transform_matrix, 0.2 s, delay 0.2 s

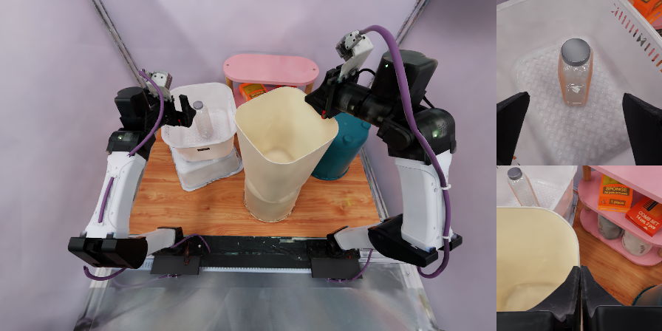R 292 -133 518, 78 57 -24, 58 -81 -6, 3. L 387 255 389, 92 -29 -26, -29 -96 1, 85. Camera -112 11 859, 51 2 -86, 2 -100 -2
right matrix: 0.229 0.577 0.784 0.292 0.092 -0.815 0.572 -0.133 0.969 -0.059 -0.240 0.518; gripper: 0.003
left matrix: 0.252 -0.294 0.922 0.387 -0.071 -0.956 -0.285 0.255 0.965 0.007 -0.262 0.389; gripper: 0.085

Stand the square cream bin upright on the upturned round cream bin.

right matrix: 0.183 0.533 0.826 0.312 0.068 -0.845 0.530 -0.137 0.981 -0.041 -0.191 0.526; gripper: 0.035
left matrix: 0.254 -0.294 0.922 0.387 -0.071 -0.956 -0.285 0.255 0.965 0.007 -0.264 0.389
